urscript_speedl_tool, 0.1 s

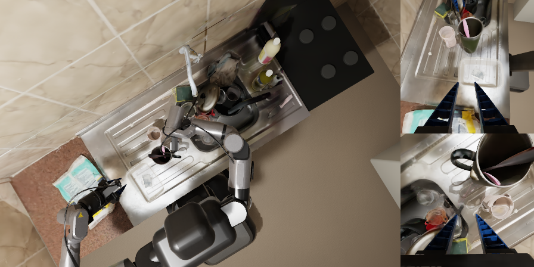R -134 1274 56, -8 99 -14, -100 -9 -2, 42. L -391 1201 -199, 44 82 37, 65 0 -76, 35. Camera 1423, 0 100 4, 100 0 0

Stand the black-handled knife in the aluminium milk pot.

speedl(in_tool([-0.184, -0.064, 0.136, 0.07, -0.07, 1.16]), a=5) # right
rq_move(151) # right
speedl(in_tool([0.000, 0.000, 0.000, 0.00, 0.00, 0.00]), a=5) # left
rq_move(166) # left
